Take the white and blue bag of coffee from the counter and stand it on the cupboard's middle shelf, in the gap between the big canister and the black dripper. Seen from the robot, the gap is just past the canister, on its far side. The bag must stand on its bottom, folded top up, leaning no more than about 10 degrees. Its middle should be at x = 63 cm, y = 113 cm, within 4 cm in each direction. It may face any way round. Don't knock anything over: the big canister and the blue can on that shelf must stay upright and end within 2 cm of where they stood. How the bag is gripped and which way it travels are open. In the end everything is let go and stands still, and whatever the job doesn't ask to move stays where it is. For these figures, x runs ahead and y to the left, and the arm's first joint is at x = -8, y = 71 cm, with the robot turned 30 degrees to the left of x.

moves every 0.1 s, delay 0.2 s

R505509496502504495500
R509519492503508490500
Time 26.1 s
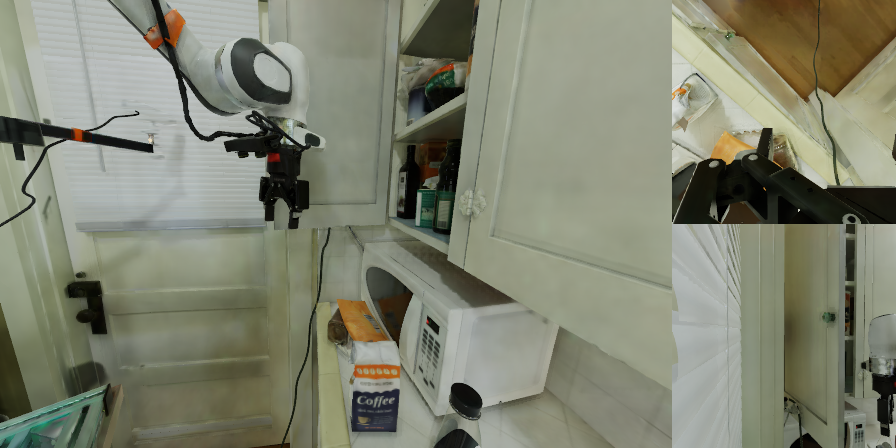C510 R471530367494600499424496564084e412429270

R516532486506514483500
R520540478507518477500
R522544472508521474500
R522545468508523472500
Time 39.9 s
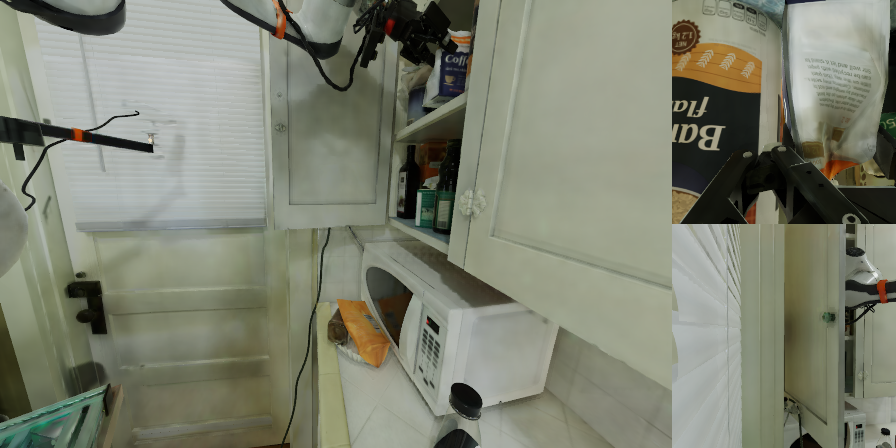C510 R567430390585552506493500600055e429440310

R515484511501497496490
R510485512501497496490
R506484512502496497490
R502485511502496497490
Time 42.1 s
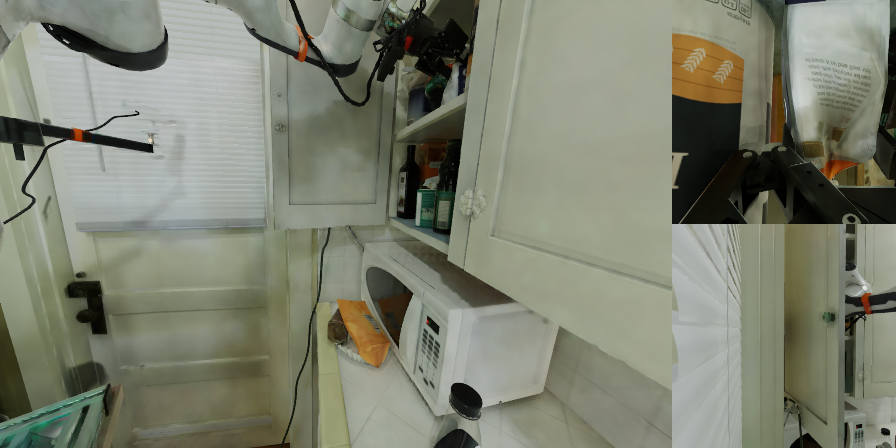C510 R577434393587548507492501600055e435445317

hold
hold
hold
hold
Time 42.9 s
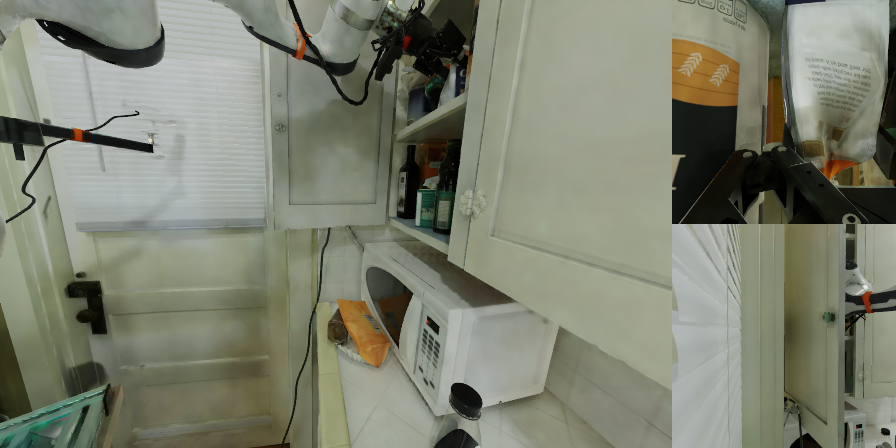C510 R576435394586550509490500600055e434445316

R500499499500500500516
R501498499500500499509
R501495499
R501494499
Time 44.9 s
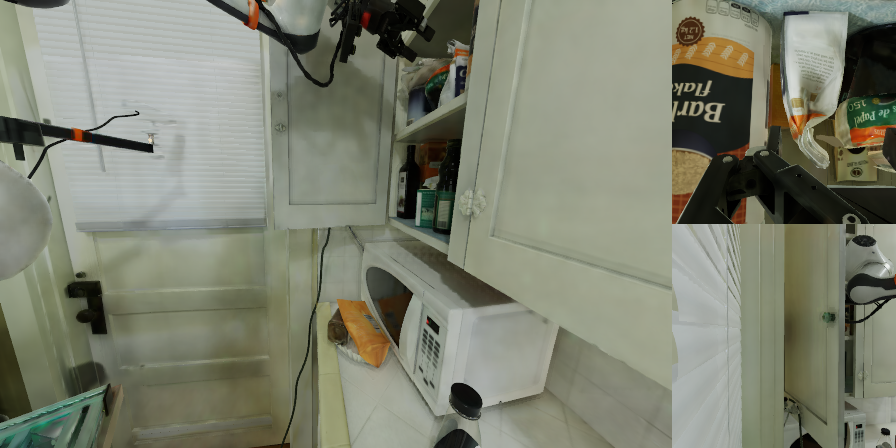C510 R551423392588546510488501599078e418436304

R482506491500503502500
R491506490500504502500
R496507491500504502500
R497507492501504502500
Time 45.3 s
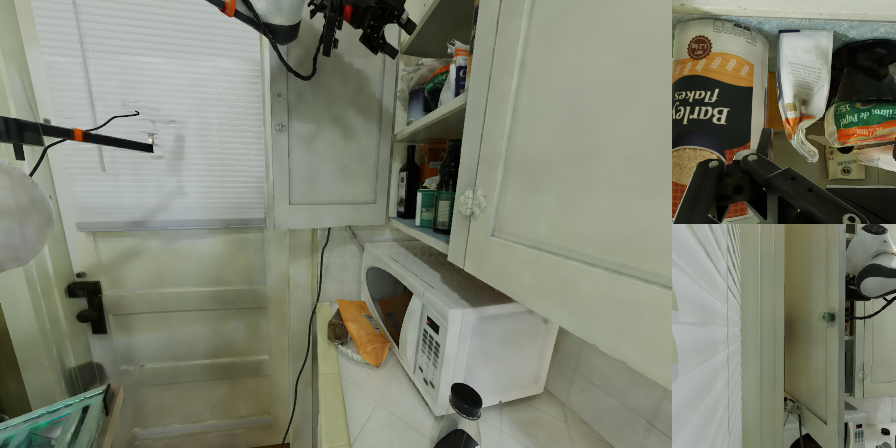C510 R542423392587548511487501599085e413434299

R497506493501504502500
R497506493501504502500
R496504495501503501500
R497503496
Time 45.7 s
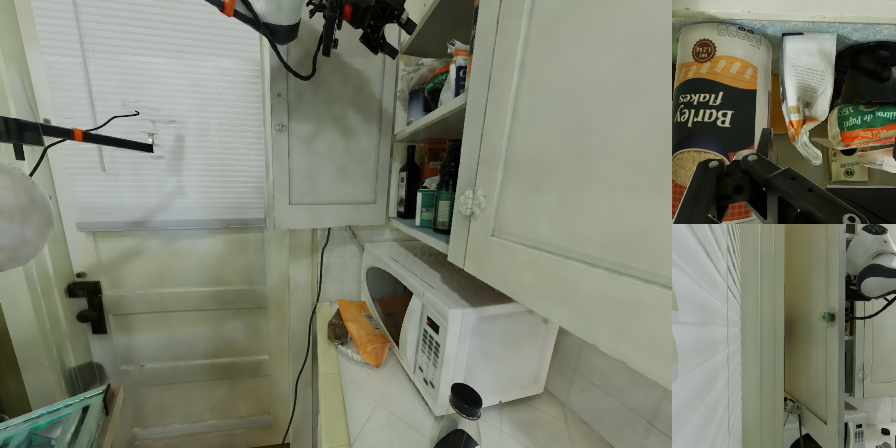C510 R542423391587549511488500599085e412434299

R498502498
hold
hold
hold
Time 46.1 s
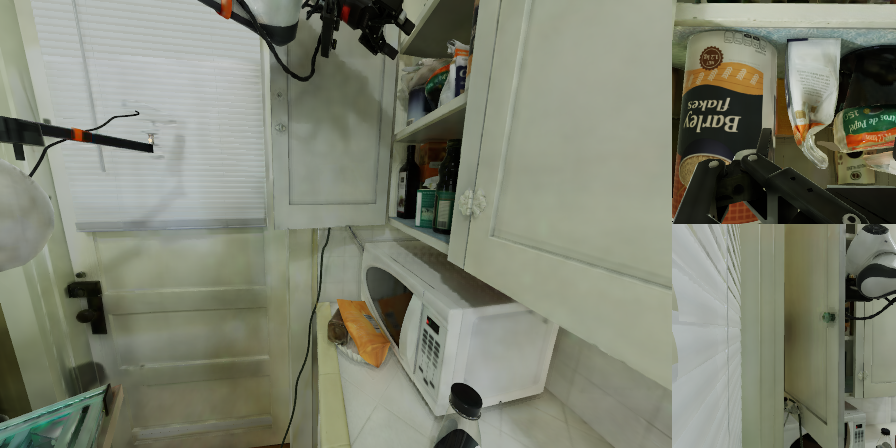C510 R541424389587549509490500600085e410435300

hold
hold
hold
hold
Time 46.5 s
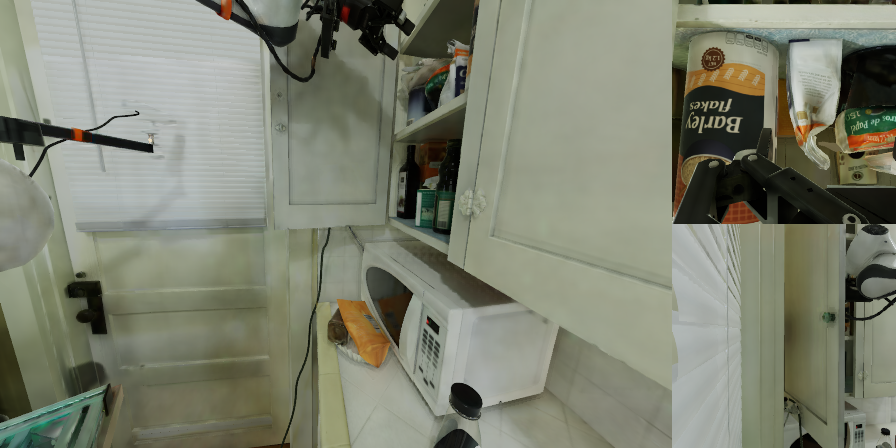C510 R541424389587549508491500600085e410435300

hold
hold
hold
hold
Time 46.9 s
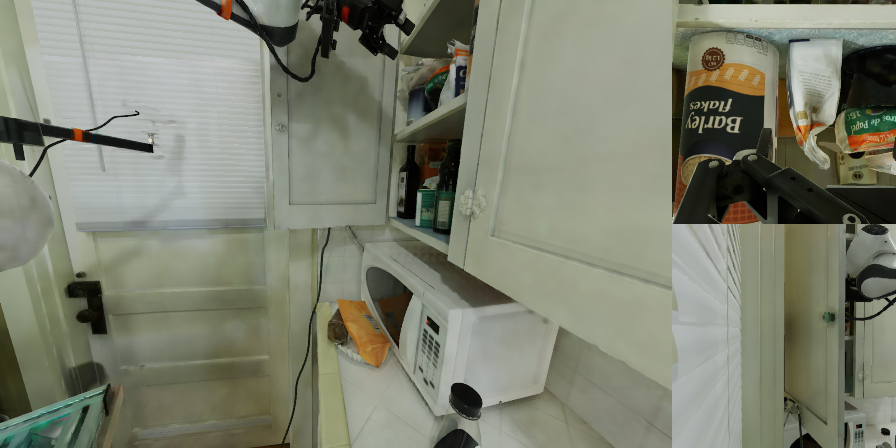C510 R541424389587549508491500600085e410435300

hold
hold
hold
hold
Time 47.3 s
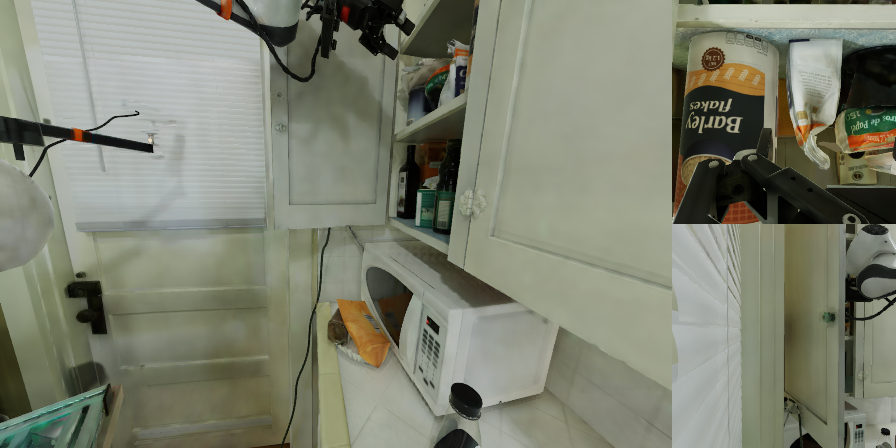C510 R541424389587549508491500600085e410435300

done
